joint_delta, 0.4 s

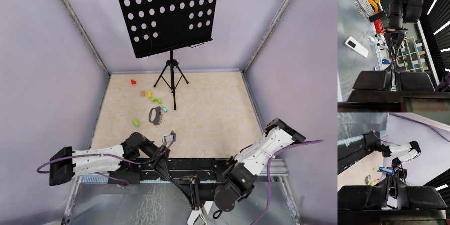R joints 129 57 40 -6 36 -89, -91 12 256, -3 95 -32, -22 31 93, 14. L joints -68 51 16 45 61 -81, -67 44 254, -62 -78 9, -18 25 95, 2. Camera -111 19 860, 48 3 -87, 0 -100 -4

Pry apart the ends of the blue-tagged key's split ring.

R536553528510623538499 L502502493541485476498
